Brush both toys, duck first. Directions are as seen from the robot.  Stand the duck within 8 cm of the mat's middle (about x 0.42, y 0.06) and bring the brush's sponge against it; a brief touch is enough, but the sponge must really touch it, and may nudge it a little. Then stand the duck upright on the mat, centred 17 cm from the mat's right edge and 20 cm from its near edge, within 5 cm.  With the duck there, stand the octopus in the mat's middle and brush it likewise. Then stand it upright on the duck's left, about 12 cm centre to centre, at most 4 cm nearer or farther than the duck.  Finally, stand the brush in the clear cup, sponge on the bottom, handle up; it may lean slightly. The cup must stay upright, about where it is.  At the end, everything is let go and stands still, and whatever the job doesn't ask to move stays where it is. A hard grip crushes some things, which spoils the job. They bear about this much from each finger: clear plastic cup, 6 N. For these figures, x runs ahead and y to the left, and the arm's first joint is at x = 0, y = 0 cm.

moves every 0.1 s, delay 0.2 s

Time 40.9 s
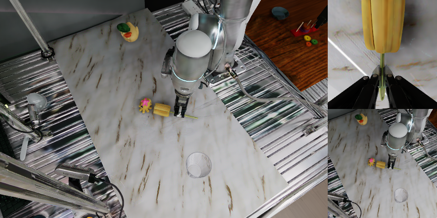C563 R519718354500600500482500402002e547532410

R487501505
R492500502
R496500501
hold
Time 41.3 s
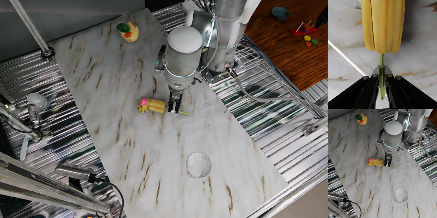C563 R515719356500600500482500402002e546532411

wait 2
R506499499
R513499498
R532496495
R547494495
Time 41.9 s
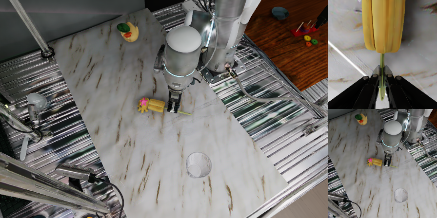C563 R516718356500600500480500402002e548531411

R515495516500506500498
R476498539500515500498
R451501552501526500498
R448501551501530500498
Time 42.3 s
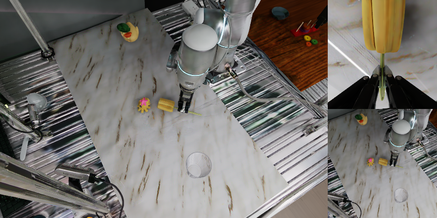C563 R519716363500600499466499406002e551530415

R451500546500527500498
R452500542500523500498
R463505531500514500498
R473510521500507500498
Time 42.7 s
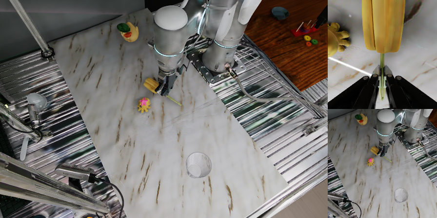C563 R502717379500600500438500421002e548530418

R488512511
R496512504
R500507500500500500538
R501503501500500500538
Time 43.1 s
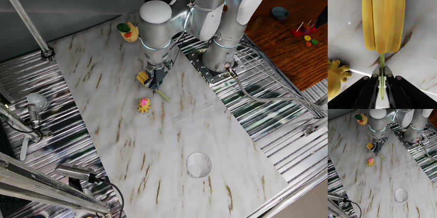C563 R495721384500600500434500425002e543532416

R501500500500500500537
R501500501500499500523
R501500500500499500508
hold
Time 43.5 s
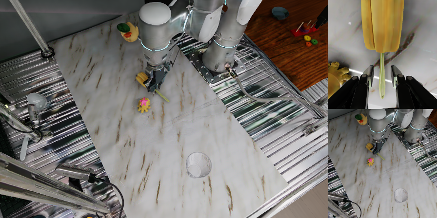C563 R495721384500600500434500425040e542533415

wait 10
R500495500
R500490500
R499475499
R497463498
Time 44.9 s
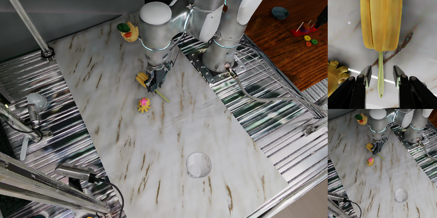C563 R496719385501600501434501425040e547531419

R486453482498500502536
R478449469498500502536
R468466455498498502535
R462484447497497502520
